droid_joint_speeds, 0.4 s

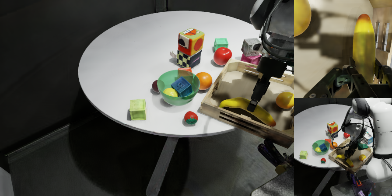R joints 3 28 -6 -135 49 134 -73, 397 60 44, -25 50 -83, -38 73 56, 36. Camera 137 531 561, 65 -26 -71, -44 -90 -8

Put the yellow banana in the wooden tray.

[0.01, 0.00, 0.00, 0.00, 0.00, 0.00, 0.00, 1.00]
